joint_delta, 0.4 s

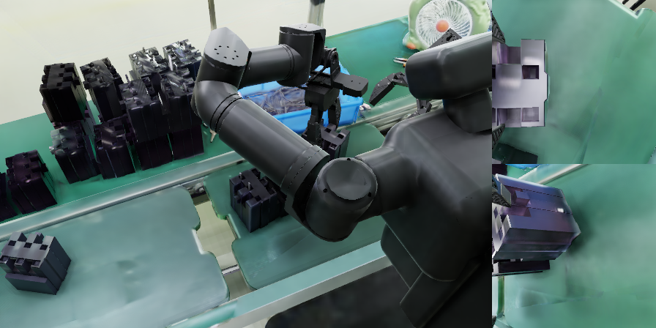R joints -9 -44 10 -146 -172 -63 -87, 310 -112 211, 3 69 -72, -100 3 0, 108. L joints 76 153 67 -102 21 9 -67, 367 1 151, -14 -14 -98, -51 86 -5, 77. Camera -298 512 1031, 58 -24 -78, -39 -92 0

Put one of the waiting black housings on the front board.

L507550474515500522507458
